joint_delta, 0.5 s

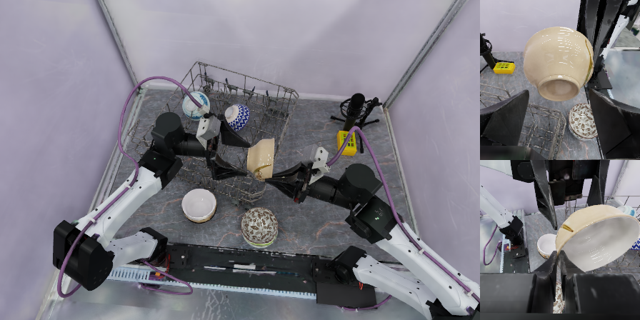R joints 47 46 48 -3 -28 0, 146 -28 342, 26 96 -1, 96 -26 -1, 5. L joints -24 63 51 15 67 -4, 204 41 339, -2 -100 2, -100 2 3, 84. Camera -161 27 940, 51 4 -86, 9 -100 1

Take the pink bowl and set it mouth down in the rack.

R500500500500500500495 L500500504503500498501
